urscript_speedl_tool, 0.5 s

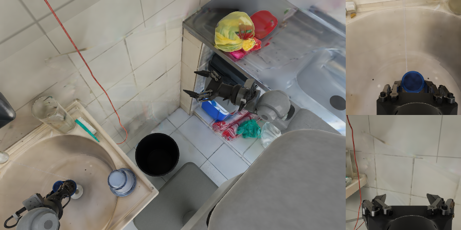R 64 716 437, -84 29 46, 48 -1 88, 89. L -441 899 71, -32 84 44, 81 -1 59, 47. Camera 871, 0 92 39, 100 0 0

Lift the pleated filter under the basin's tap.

speedl(in_tool([0.000, 0.000, 0.000, 0.00, 0.00, 0.00]), a=5) # right
rq_move(0) # right
speedl(in_tool([0.131, -0.014, -0.068, -0.02, 0.13, 0.03]), a=5) # left
rq_move(245) # left
